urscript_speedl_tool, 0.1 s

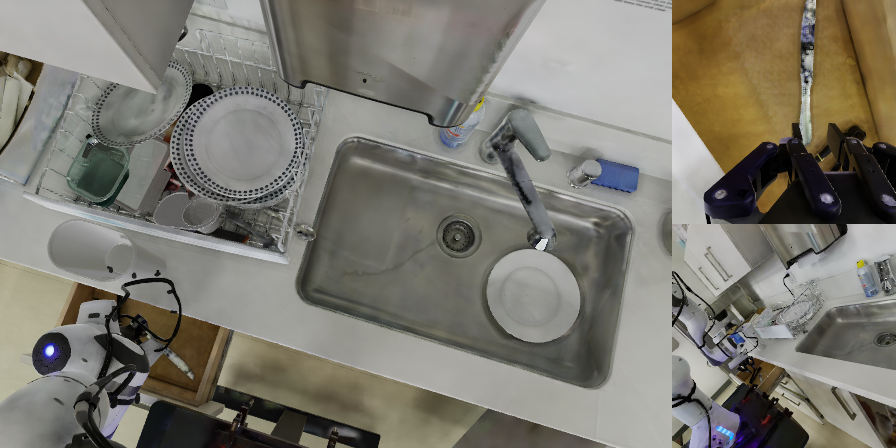R -466 1133 -37, 0 100 2, -66 2 -75, 33. Camera 1077, 0 98 21, 100 0 0

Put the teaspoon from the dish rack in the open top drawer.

speedl(in_tool([0.130, -0.082, -0.151, -0.01, -0.13, -0.11]), a=5)
rq_move(163)
